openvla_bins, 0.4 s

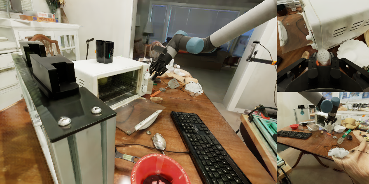R 76 -93 792, -60 80 7, -48 -43 77, 37. Camera 378, 11 -89 -44

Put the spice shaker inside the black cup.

128 128 128 128 128 128 0
